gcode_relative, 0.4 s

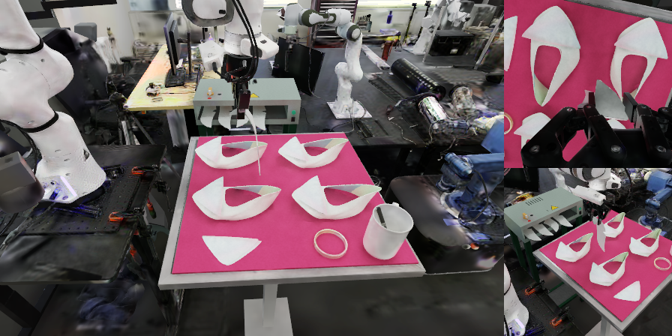R 517 37 262, -8 2 -100, -19 98 3, 42. Camera 531 -680 632, 2 78 -63, 100 -4 0

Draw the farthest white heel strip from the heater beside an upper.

G91 G1 X-29.2 Y-0.5 Z-38.8 A-0.1 B0.0 C0.1 S1.9
